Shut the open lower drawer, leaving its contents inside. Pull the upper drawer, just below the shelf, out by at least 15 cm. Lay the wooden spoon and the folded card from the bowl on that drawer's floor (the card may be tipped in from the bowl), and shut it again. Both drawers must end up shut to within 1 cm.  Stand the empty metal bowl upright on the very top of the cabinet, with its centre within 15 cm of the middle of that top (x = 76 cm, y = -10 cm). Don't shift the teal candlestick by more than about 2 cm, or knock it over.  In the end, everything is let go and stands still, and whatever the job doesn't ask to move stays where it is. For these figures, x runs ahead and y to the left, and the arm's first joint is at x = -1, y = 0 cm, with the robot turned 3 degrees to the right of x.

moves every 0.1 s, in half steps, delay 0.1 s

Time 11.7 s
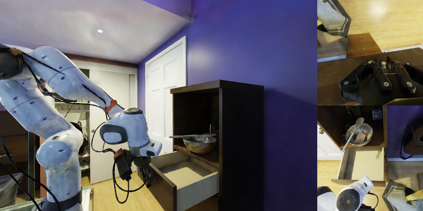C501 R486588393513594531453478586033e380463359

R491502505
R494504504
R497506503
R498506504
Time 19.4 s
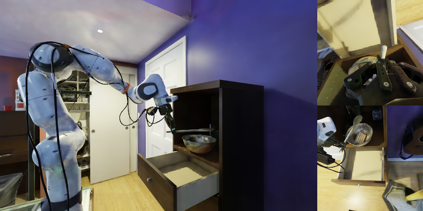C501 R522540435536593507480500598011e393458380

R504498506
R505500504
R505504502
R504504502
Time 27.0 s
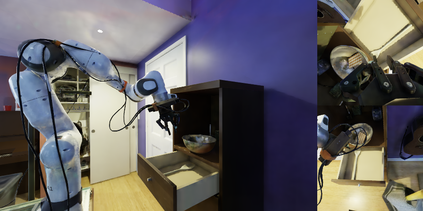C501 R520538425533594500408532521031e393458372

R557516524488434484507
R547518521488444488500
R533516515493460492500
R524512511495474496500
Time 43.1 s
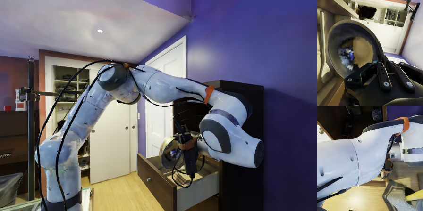C501 R518536408450514586476403501010e456477382

R413360542469508431491
R411366543470508434491
R410370545472508435491
R412372546472504435491
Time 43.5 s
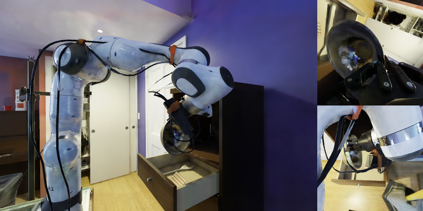C501 R511516412462549579441422520010e424460374

R415376543471500437491
R423380535469494438491
R433386527464490438491
R448392518463482442491
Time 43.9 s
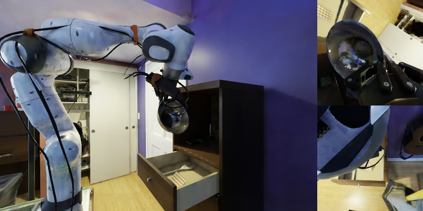C501 R501496416481572567418451529010e397459361

R460392511459478444491
R473390506458474448491
R479388502455470449491
R478386499454464451491
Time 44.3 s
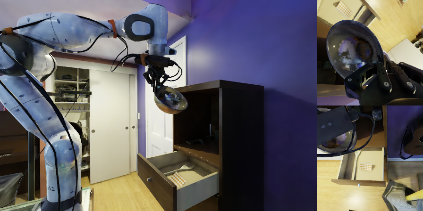C501 R495479416499588548405484526010e387461358

R479384497452462450491
R480382495451462452491
R480380495451462452491
R505384509453462453491
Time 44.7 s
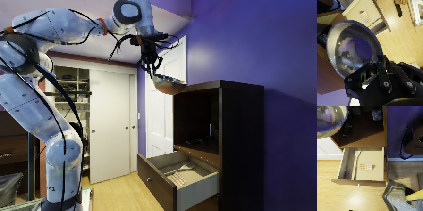C501 R491462414517595527402516508010e387461360

R532390521454464455491
R580422542465472467491
R615452560474480480491
R645482574486488492491
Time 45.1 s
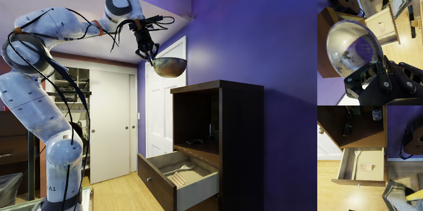C501 R494447416536593511408537487010e390460364

R660496578493494497491
R664500580
R662498579
R656496583
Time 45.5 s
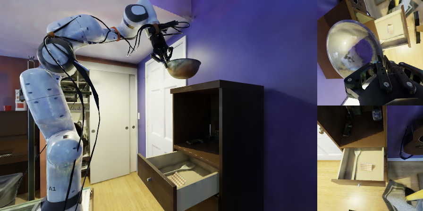C501 R514448424537593507409538483010e406457376

R653494584
R633504575
R612518563
R574532544
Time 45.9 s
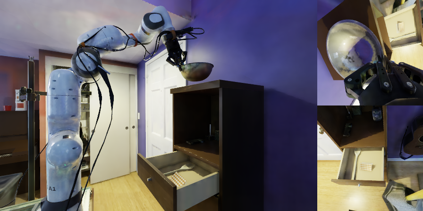C501 R535450434538592507409538483010e424460388

R542536530
R520530518505496498491
R508526512505496498491
R499526508505496498491
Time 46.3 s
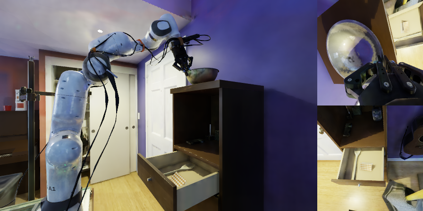C501 R542456438538592505409538482010e430463392

R493526506504496500491
R490518507
R488512508
R490512508
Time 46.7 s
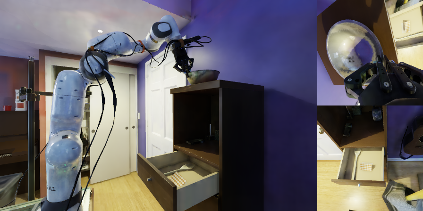C501 R543458437538592506409538482010e428462391

R491512509
R491512509
R492512512
R491512509
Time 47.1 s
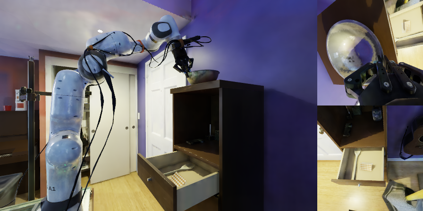C501 R543458437538592507410539482010e427461390

R492510507
R495508506
R496508505
R498508504
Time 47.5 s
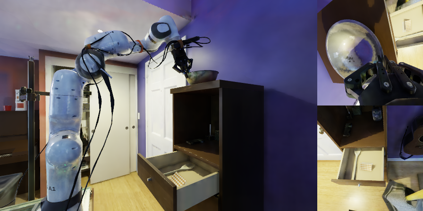C501 R542458438539592508410540481010e425461389

R498508504
R499506502
R499506502
R499506502501502503525
